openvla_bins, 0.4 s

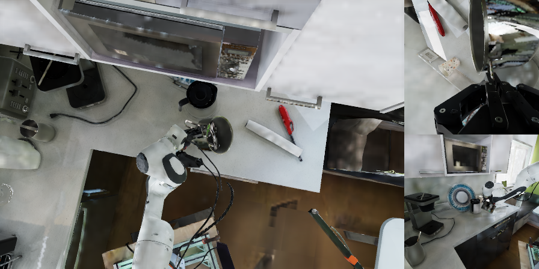R -5 -26 1275, 58 -36 73, -78 2 63, 5. Camera 1467, 0 -14 -99

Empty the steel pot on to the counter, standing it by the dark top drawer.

161 131 123 132 69 125 0
